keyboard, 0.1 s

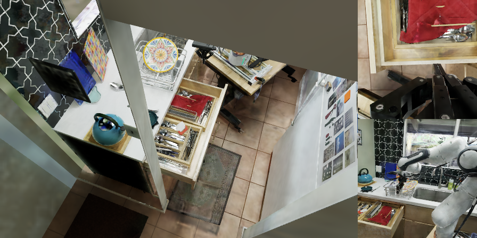R 165 1293 1238, 0 95 -30, -91 13 39, 0. Camera 1693, -1 86 51, 100 1 0

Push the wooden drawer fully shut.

> d8 f4 s9 i2 q3 j1 x1
